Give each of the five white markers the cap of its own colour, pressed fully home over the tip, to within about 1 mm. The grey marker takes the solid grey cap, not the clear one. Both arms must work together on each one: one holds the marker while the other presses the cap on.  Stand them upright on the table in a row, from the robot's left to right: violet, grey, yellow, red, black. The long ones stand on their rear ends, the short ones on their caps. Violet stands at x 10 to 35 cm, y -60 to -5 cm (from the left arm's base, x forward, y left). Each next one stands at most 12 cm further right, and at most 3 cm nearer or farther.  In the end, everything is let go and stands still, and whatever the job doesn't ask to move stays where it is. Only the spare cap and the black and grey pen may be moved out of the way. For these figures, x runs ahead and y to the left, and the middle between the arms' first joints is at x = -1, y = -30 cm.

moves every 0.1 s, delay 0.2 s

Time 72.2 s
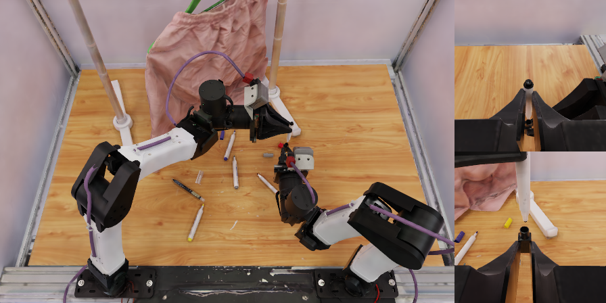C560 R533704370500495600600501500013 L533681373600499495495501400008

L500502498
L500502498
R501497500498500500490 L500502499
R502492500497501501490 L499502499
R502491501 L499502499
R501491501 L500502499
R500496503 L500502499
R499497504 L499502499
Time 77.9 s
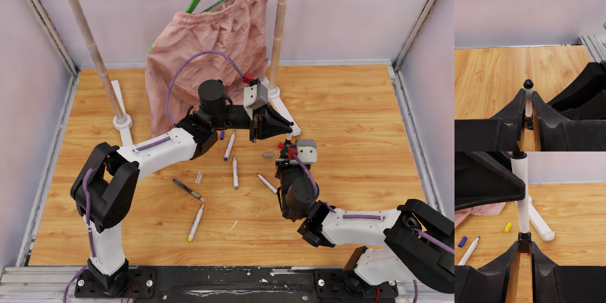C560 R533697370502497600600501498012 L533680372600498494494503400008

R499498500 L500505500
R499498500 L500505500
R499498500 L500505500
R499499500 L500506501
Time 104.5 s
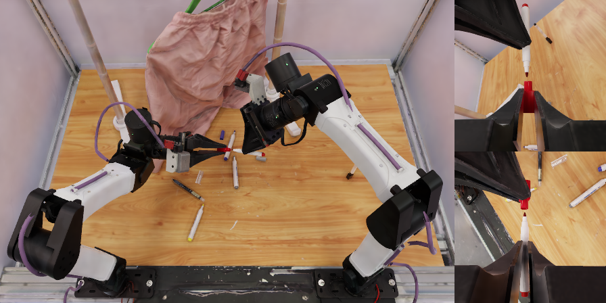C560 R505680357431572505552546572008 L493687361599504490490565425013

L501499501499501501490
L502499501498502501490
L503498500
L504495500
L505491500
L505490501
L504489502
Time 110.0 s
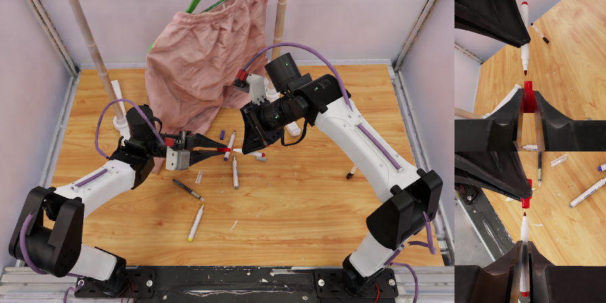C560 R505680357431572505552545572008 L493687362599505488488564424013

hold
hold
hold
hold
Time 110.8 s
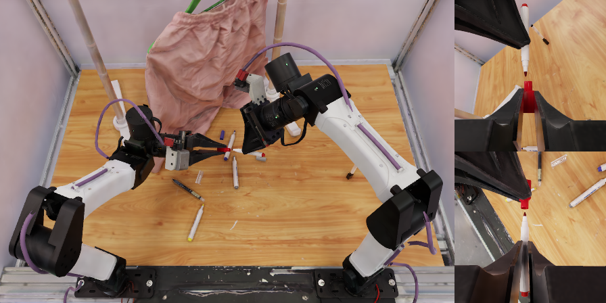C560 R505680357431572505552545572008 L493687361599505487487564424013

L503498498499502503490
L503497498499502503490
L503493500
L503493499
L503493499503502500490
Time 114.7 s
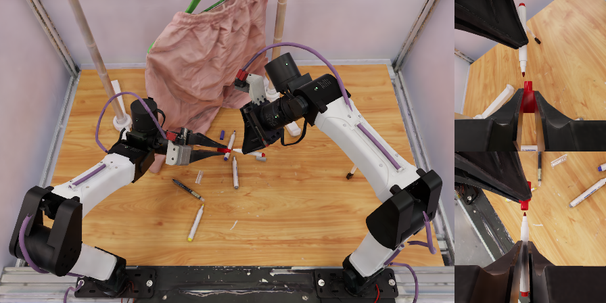C560 R505680357431572505552546572008 L493688361598508484482557420013

L501492502
L501491502503501499490
L501492502503501499490
L501496501
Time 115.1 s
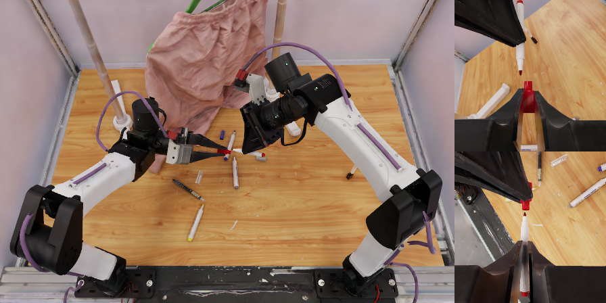C560 R505680357431572505552546572008 L493688361598509483482557420013

hold
hold
hold
L502500499499501501490
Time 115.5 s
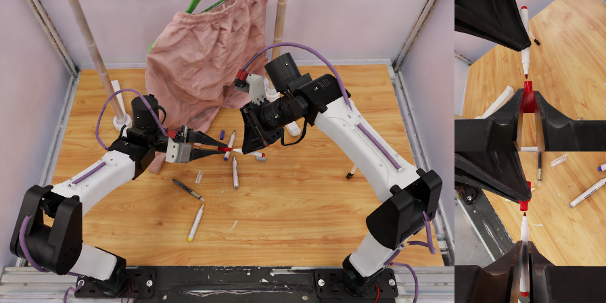C560 R505680357431572505552546572008 L493686361598508483481558421013

L504499498497501501490
L505498498497501501490
L504499498
L504500497
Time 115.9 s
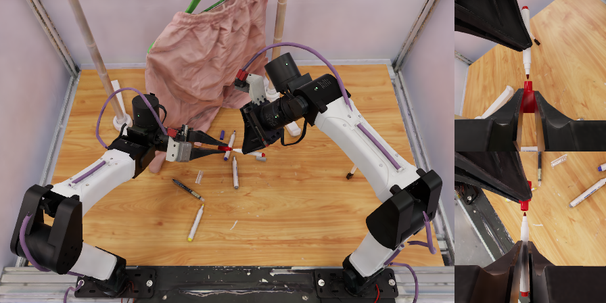C560 R505680357431572505552546572008 L493686362598509483481558421013

L505500497
L505500497
L504500498
L503500499
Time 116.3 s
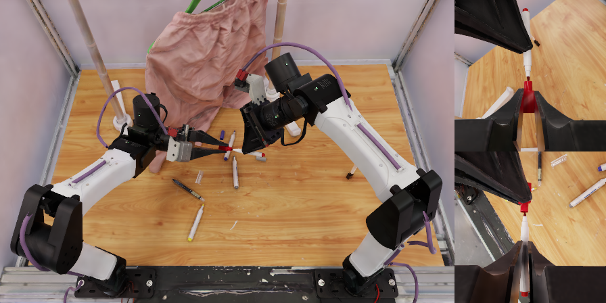C560 R505680357431572505552546572008 L494686361598509482480558421013

L502500500
L502500500
L502500500
L502499500
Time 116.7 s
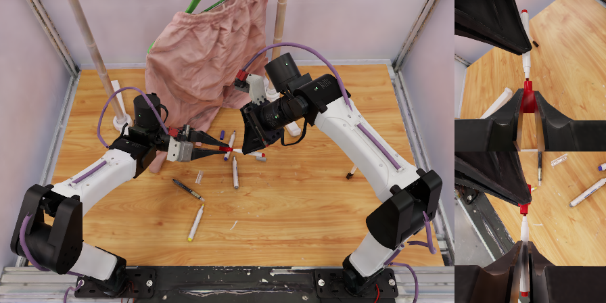C560 R505680357431572504552546572008 L494686361598509482480557420013

hold
hold
hold
hold
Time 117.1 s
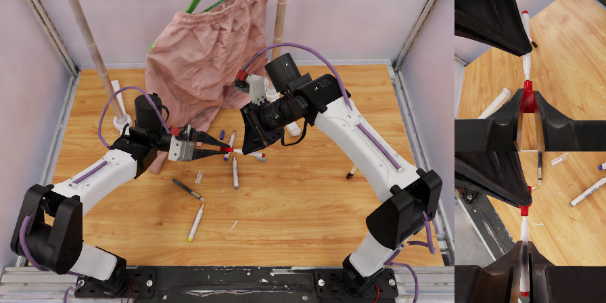C560 R505680357431572504552546572008 L495686361598509482480556419013

hold
L502499500500501501490
L505497498498502501490
L507496497498502501490
L508497496
L507498496
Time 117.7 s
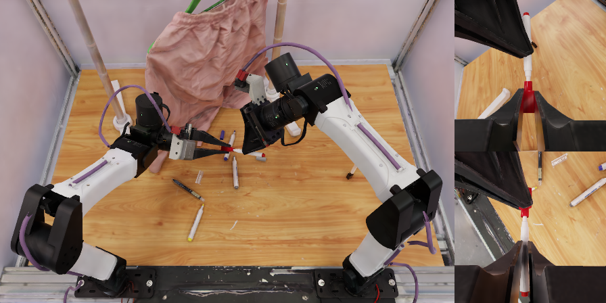C560 R505680357431572505552546572008 L496685361598509481479555419013

L509497494
L510496493
L511494492
R498499500 L509494493501503499490
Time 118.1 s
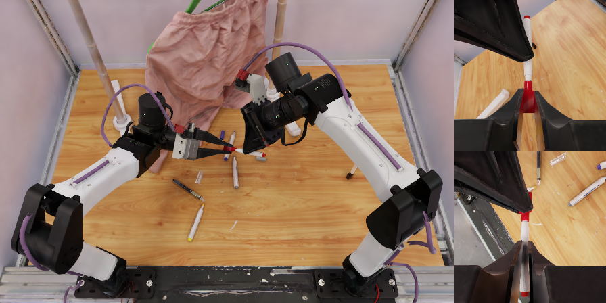C560 R506681357432573505553545571008 L497685360598510482480553418013

R497498500 L507494493502503499490
R496498501 L506493494503504499490
R496498501 L506493494503504499490
R496498501 L506493494503504499490
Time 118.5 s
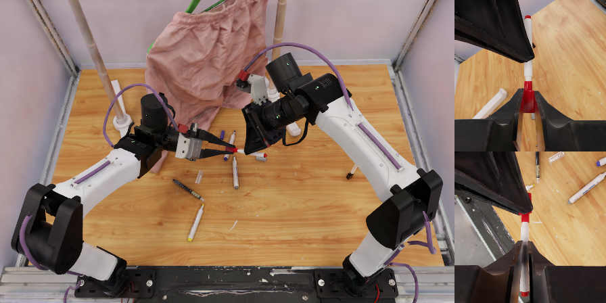C560 R506681357432573505554545571008 L498686360598510483480552417013

R496498501 L506493493503504498490
R496498500 L505494494504504498490
R496498500 L505494494504504498490
R496498501 L505494494504504498490
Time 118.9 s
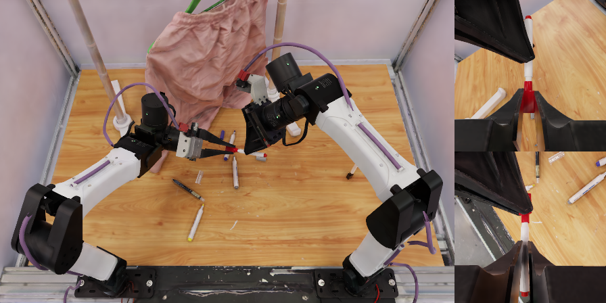C560 R506681357432573505554545571008 L498685360598511483480551416013

R496498501 L505494494504504498490
R496498500 L504494495503503498490
R497499500 L502496496502503498490
R497499500 L502496496502503498490
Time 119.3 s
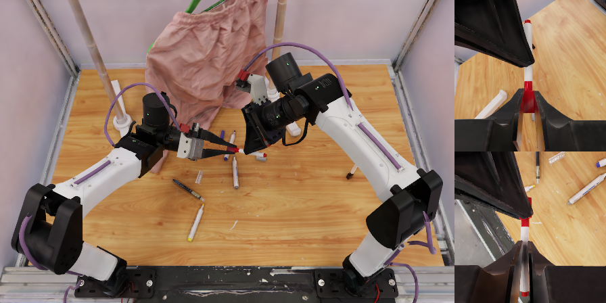C560 R506681357432573505554545571008 L499685360598511482479552417013

R497499500 L502496496502503498490
R497499500 L502496496502502498490
R497499500 L502496496502502498490
R497499500 L502497496502502498490
R497499500 L501496496502502498490
R497499500 L501497496502502498490
R497499501 L501497496502502498490
R497499500 L501497496502502499490
R497499500 L501497496502502499522
R497499500 L501497496501502499522
R497499500 L501497496501502499520
R504503497497500498493 L494501505
R506505496496501497493 L492503508498496501500
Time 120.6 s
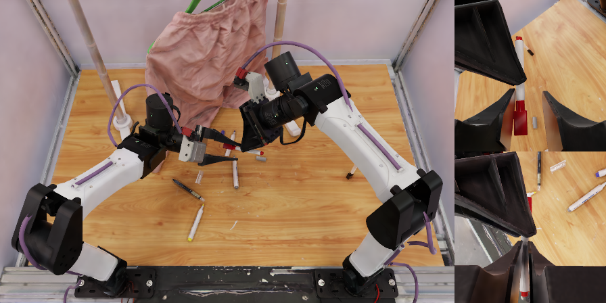C560 R503679359429570507551544574008 L502683357597510477476555420033

R506505496496501497493 L493503507498497501500
R506505496496501497493 L494503506498497501500
R506505496496501497493 L495503505498497501500
R506505497496501497493 L497503503498498501500
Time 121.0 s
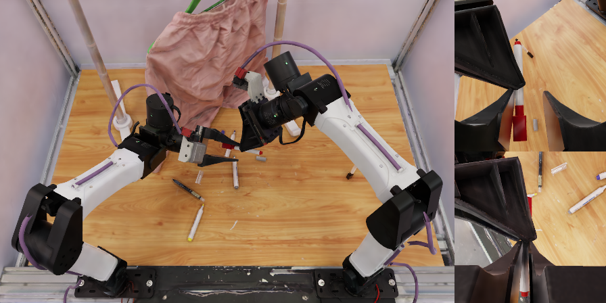C560 R503679358429570506551545574008 L501683357597509477476556420033

R505504498497501498493 L487494499498498502500
R503502499 L476485496497498502500
L477485495497498502500
R507505503501496494493 L482487494492495504500
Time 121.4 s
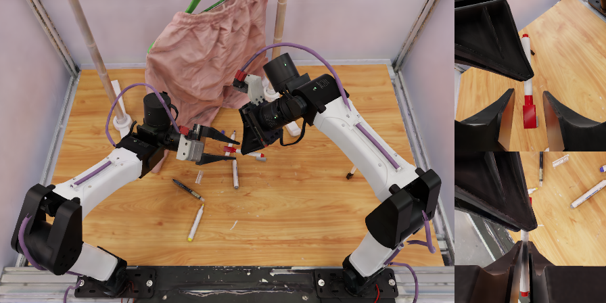C560 R504681357431572503552546572008 L498682358597510480478554419033

R513512505502492488493 L489497493485492507500
R517517507502489482493 L490506497478487509500
R521523507503487478493 L488509502475483511500
R524524506503486476493 L488513506474480512500
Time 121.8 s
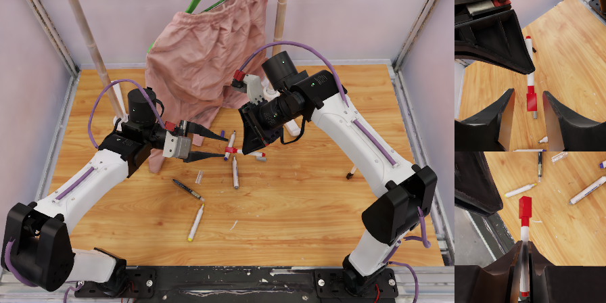C560 R505682358435576500551543574008 L493677356598511484480550416033

R526523505503485475493 L487518508473479513500
R528523505503484475493 L488523509472478513500
R530523504503483474493 L487525509473478513500
R532525502503483474493 L487527510473477513500
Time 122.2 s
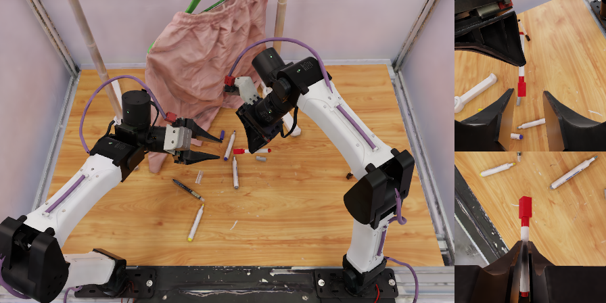C560 R510688362451587495549533581008 L489679356598517496491531405033

R534525502503482473493 L487529510474477513500
R538526502503482473493 L486532510474477513500
R541526505503482474493 L486534510474477513500
R545528505503482474493 L487536509475478513500
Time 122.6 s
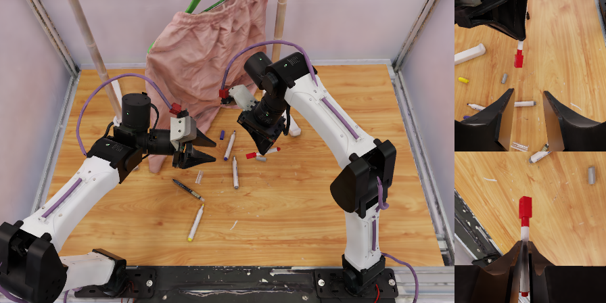C560 R517695364472595490542522588008 L486685357596527509507509401033

R548531505502482474493 L487537509475478513500
R540526502501486478493 L490531507480483510500
R541525504501487479493 L491533507480484510500
R541525507502487480493 L491535507480484510500
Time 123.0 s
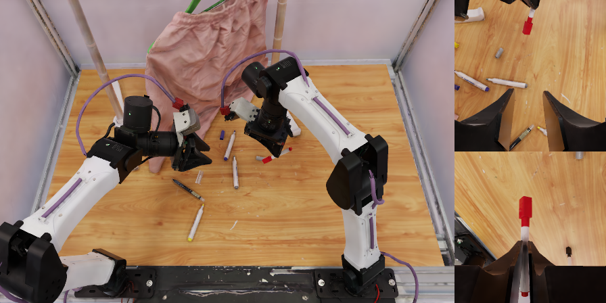C560 R527702365493599489532513594008 L482691359591538519524492403033

R538524506502489482493 L492531506482485509500
R541524507502488481493 L492532506482484510500
R541523508504486480493 L491533507481484510500
R536519507503488483493 L492530506483486509500
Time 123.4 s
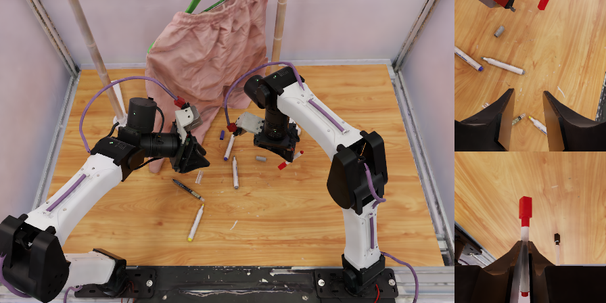C560 R536710366508599488525509596008 L480697360586546523536480409033

R539520506504487481493 L491532507482484510500
R538517508505487482493 L492529506482484510500
R534515506504488483493 L493523506485486509500
R531511506504488483493 L492523507485486509500
